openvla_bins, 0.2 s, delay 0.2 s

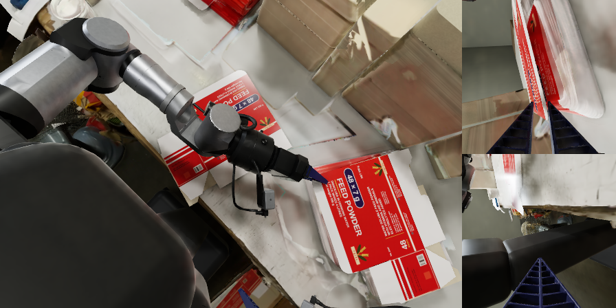R 27 320 632, -54 -61 57, 29 51 81, 0. L 211 65 641, 86 43 26, -30 2 95, 22. Camera 739, 0 -15 -99

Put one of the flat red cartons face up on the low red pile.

128 128 128 128 128 128 0 116 123 131 132 121 130 68
